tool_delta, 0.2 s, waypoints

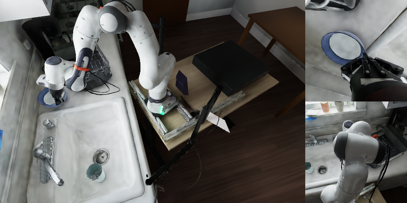R -611 861 582, -37 92 -12, 68 17 -71, 5. Camera 922, 0 82 57, 100 0 0

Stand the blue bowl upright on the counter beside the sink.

R500501502500500500497
